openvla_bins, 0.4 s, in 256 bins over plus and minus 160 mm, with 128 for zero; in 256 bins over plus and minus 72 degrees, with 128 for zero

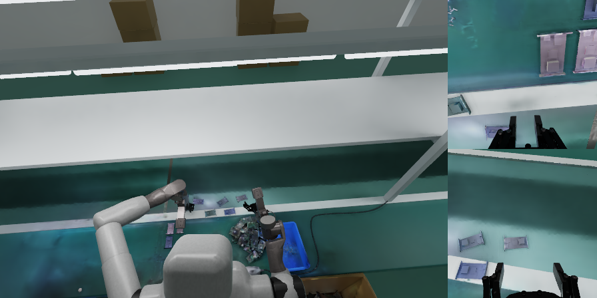R 156 291 1191, -17 -19 97, 97 -19 13, 70. L -207 353 1245, 1 60 80, -100 1 1, 25. Camera 1201, -3 -68 -73

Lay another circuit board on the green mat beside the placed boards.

128 128 128 128 128 128 255 168 89 171 134 131 133 87
